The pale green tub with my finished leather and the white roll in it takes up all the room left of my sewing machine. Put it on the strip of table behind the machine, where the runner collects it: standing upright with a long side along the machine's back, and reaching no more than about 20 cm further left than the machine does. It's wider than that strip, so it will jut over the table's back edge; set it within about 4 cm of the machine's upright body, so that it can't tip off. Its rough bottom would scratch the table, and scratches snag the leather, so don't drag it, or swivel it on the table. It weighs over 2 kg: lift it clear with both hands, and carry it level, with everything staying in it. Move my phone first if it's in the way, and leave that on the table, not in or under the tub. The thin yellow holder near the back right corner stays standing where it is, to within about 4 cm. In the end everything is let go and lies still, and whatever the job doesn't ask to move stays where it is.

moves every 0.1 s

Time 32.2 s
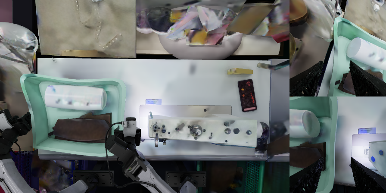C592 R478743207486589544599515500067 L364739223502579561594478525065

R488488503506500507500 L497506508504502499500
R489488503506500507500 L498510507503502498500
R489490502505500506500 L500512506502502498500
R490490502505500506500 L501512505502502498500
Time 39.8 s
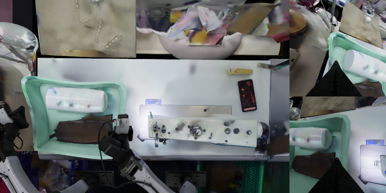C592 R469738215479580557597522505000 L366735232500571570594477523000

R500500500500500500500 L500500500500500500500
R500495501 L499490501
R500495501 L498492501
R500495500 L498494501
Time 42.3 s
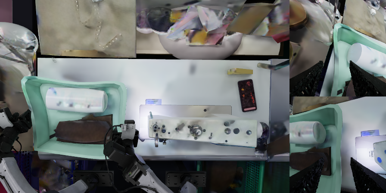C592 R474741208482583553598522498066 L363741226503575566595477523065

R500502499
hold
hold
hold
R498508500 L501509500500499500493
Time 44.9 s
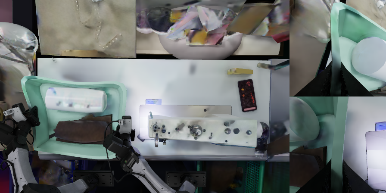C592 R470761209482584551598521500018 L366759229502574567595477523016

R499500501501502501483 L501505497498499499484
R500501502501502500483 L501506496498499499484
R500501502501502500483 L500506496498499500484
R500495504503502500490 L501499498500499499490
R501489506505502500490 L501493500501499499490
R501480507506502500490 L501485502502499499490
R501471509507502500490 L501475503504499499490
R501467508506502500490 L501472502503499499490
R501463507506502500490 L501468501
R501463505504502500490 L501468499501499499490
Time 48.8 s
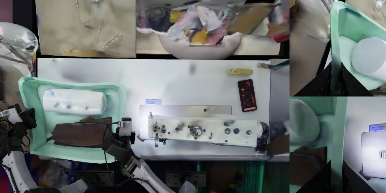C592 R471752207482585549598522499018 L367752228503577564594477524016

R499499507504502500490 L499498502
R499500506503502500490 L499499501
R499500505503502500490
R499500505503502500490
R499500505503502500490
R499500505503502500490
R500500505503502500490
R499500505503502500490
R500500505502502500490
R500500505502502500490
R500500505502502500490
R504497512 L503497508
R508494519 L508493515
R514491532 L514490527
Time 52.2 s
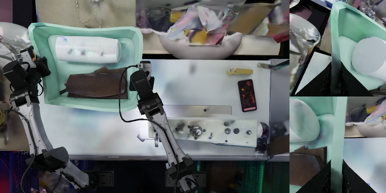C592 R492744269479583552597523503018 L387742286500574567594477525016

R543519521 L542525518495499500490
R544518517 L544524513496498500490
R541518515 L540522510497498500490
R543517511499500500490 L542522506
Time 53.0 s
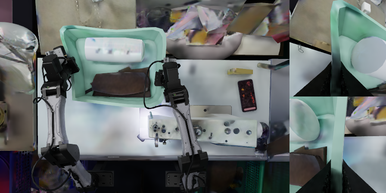C592 R519755271481589542598520501018 L414757288503582557593477529016

R537481512510500504490 L534470506509498505490
R542477511510500503490 L539467506510498504490
R533477510510500503490 L533469507510498504490
R536479510510501503490 L536473507510499504490
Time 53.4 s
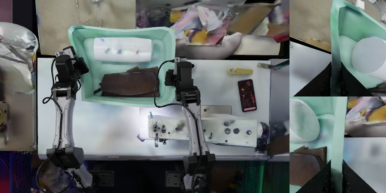C592 R530754272480588544598521502018 L425755287502582558593477529016

R539482508509501503490 L538477506509499504490
R543484507508501503490 L541478504509499504490
R532484508508500503490 L532477505509499504490
R535482507508500503490 L535476505509499504490
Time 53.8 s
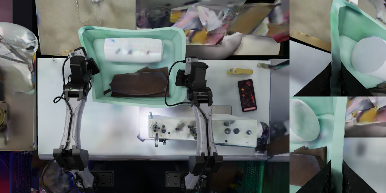C592 R542754271480588544598521503018 L437755286501582558593477530016

R537482506508501503490 L537476504509499504490
R542482505508501504490 L541476503509499504490
R532482505508501504490 L533476503509499504490
R535482504508501504490 L535477502509499504490
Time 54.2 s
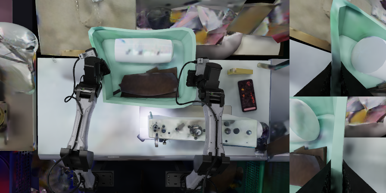C592 R554754271480588544598521503018 L449755286501582558593477530016

R536482503508501504490 L537477502509499504490
R541482503508501504490 L540477502509499504490
R531482504508501504490 L532477503509499504490
R534482504508500504490 L534478503509499504490
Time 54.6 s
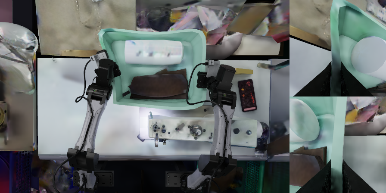C592 R566754269480588544598521503018 L460755284501582558593478530016

R535482505508500504490 L536478504509499504490
R539482507509501504490 L538478505509499504490
R542484508509500505490 L543479506510499505490
R543489509510500505490 L544482507510499505490
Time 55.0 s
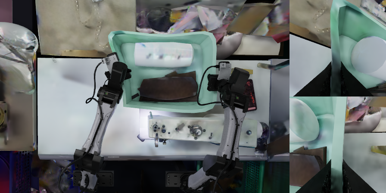C592 R578751266481588544598520503018 L473753281501581558593477530016

R529493511509500505490 L530487509509499505490
R520505510507500506490 L521498508508499505490
R515513508506500506490 L514509507506499505490
R509520507506500506490 L509517507506499505490
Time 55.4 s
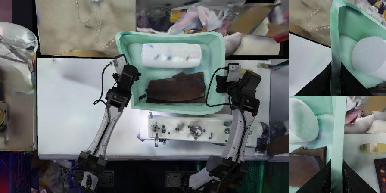C592 R585749265482587546598519503019 L479750279501580560593476530016

R506526507506500507490 L507522506506499505490
R505528506506500507490 L506524506506499505490
R503523509507500506490 L505521508507499505490
R502517514509500506490 L504515513509499504490
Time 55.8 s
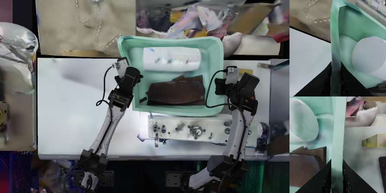C592 R586757261481588543598520502019 L481757276500582557593479530016

R502513517510500505490 L503512516511499504490
R502511517510500506490 L503510516511499504490
R501513516510500506490 L502510515510499504490
R500516514508500506490 L501512513509499505490
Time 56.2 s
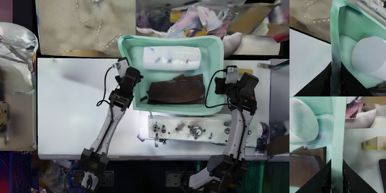C592 R586758263481587545598519503019 L481759277501581559593477530016

R499518512507500507490 L501515512508499505490
R500517511507500506490 L501515511507499505490
R499516509506500507490 L501514510506499505490
R499516509505500507490 L501514509506500505490
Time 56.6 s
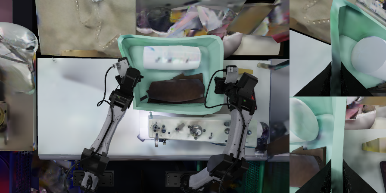C592 R586759264481586547598519504019 L481759278500580560593477530016

R499514508505500507490 L501514510506500504490
R499514509505500507490 L501514509506500504490
R499514508505500507490 L501514509506500505490
R499513507504500507490 L501513508505500504490
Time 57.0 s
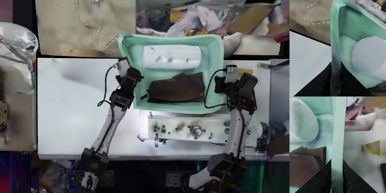C592 R587760265481585549598519505019 L481759278500578563593477530016

R498511504503500506490 L500512507503500504490
R497507502501501505490 L499511506502500503490
R497507502501500505490 L499511506502500503490
R497507502501500505490 L499511506502500503490
R497507502501500505490 L499511505502500503490
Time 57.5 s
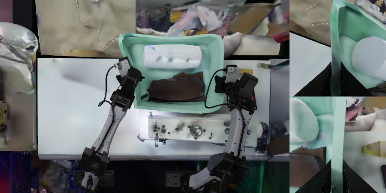C592 R587761265481585550598520504019 L482759279500577564593476529016

R496507502501500505490 L498510504501500503490
R495507502501500505490 L497510501
R495507502501499504490 L496510499498499502490
R495507502501499504490 L496510497497499502490
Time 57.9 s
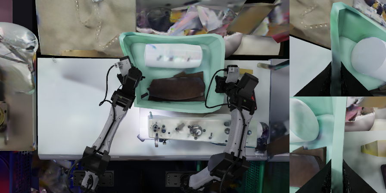C592 R588761265481584550598520503019 L483759281500574567593476527016

R495507502501499504490 L495510496497499502490
R495507502501499504490 L495510496497499502490
R495507502501499504490 L495510496497499502490
R494507502501499504490 L495509496497499502490
R495507502501499503490 L496509496497499502490
R495507502501499503490 L496509496497499502490
R495507502501499504540 L496509496497499502540
R495506502501499504540 L496509496497499502540
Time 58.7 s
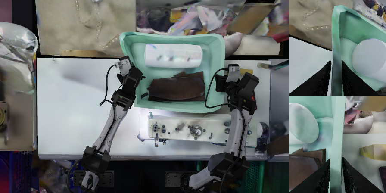C592 R590759269483581556598518504042 L481759282496573568593478529040

R492509497498498504533 L498510495496500500531
R482520479488497508505 L503511491493503498500
R477525473484497510500 L505510491493503497500
R478525471483497510500 L505511491493504497500
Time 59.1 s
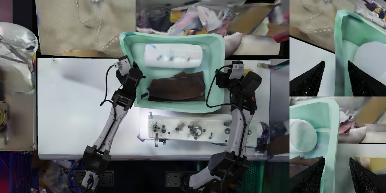C592 R592758273485577562599516505061 L480759282493572569593480530057

R480521472484498509500 L505510491493504497500
R483517472485498507500 L504510491493503497500
R488506473486499506500 L503502490494503498500
R491497475488499505500 L501494488495503499500
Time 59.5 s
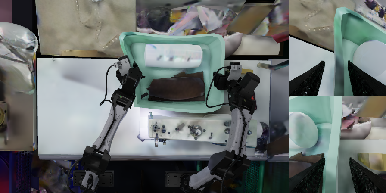C592 R590760270481580558598520505061 L481759282495573568593478530057

R498477476490499504500 L497475485496502499500
R504456479493499503500 L494458481497502500500
R508439481495499501500 L491440479
R511433478495500501500 L489420484503500499500
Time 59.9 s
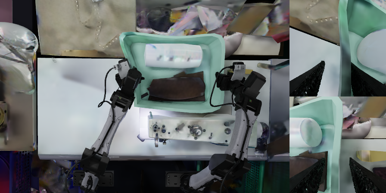C592 R591751269479580556598522505061 L480760275496581558594483530057

R506452475494499501500 L492420494508500498500
R499472475493499502500 L495427502511499497500
R496479473492499503500 L494434502510499497500
R498470475493499502500 L493437500509499498500
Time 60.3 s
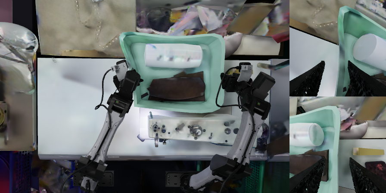C592 R593743267479581554597522504061 L479750273496581558594483530057

R500468480495499501500 L493440502509499498500
R500474482496499501500 L495443504511499498500
R498490480494499502500 L495446505512499497500
R496496480493499502500 L496450506512499497500
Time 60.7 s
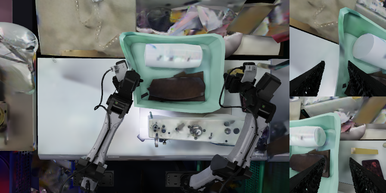C592 R594737267479581556597522505061 L479748272496582557594484530057

R497495482494499502500 L496451506512499497500
R498495483494499502500 L496452506511499498500
R498494485495500501500 L496455506511499498500
R498494488496500501500 L497465506509499499500
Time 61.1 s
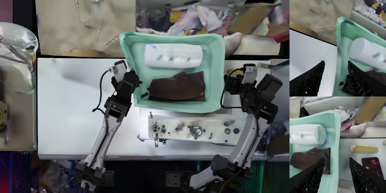C592 R594737264478582553597523504061 L479739272498579561594480529057

R496497491497500501500 L497478506506499500500
R497496494 L497490506504499501500
R499494497 L497500504
R499494499 L497502503
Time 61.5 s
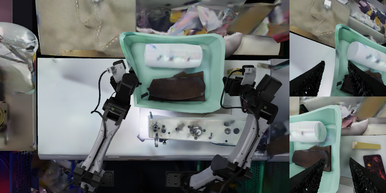C592 R593738262477583550597524504061 L478735273498576564593478528057

R500493500 L498503503
R500493500 L499503502
R500493500 L499503502
R500494500 L499504501
